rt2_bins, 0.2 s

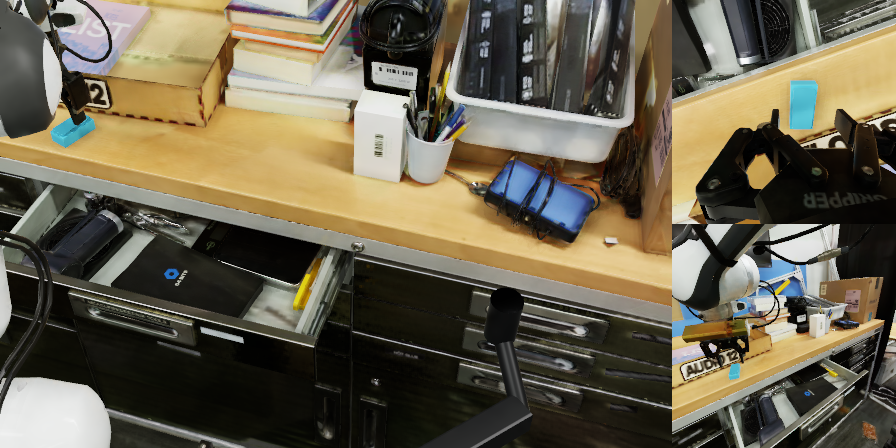R 602 295 393, 9 -4 -99, 32 95 -1, 63. Camera -283 -451 1204, 67 22 -70, 31 -95 0

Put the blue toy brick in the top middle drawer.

0 129 127 115 128 128 129 67
